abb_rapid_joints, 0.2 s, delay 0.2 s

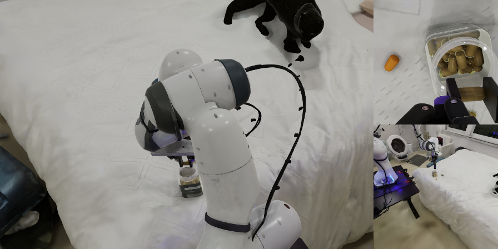R joints 12 28 -20 -126 -4 152 30, 540 -106 133, -3 -19 -98, 54 82 -17, 26. Camera -607 420 1454, 67 -31 -68, -42 -91 0
MoveAbsJ [12.0,27.9,-19.8,-126.4,-4.1,151.6,30.5], vmax, fine, tool0;
g_MoveTo 26.0;

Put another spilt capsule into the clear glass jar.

MoveAbsJ [14.1,25.2,-21.5,-129.6,-5.0,154.1,34.1], vmax, fine, tool0;
g_MoveTo 0.1;
